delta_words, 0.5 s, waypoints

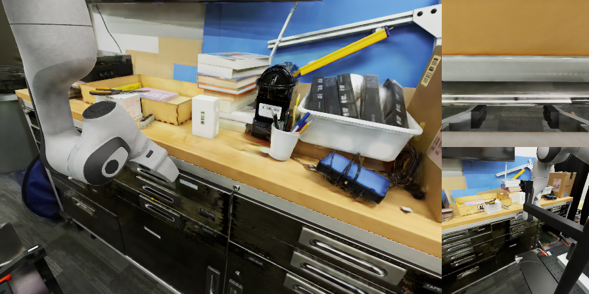R -180 402 565, 25 87 43, 87 0 -50, 75. Camera 647, 3 46 89, 100 -6 0

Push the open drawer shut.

R right 4 away 7 tipaway 1 open 3
